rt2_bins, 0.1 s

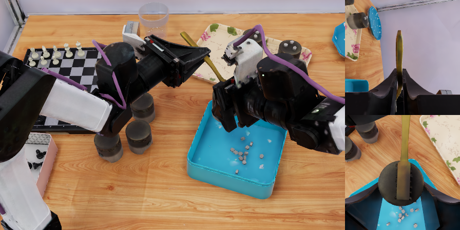R 288 -39 136, 69 58 -43, 65 -76 1, 56. L 365 15 202, 74 -67 2, -11 -9 99, 7. Camera -245 9 765, 62 8 -78, 6 -100 -5

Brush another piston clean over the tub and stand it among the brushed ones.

0 128 128 128 128 128 128 138 125 123 128 130 126 125 255
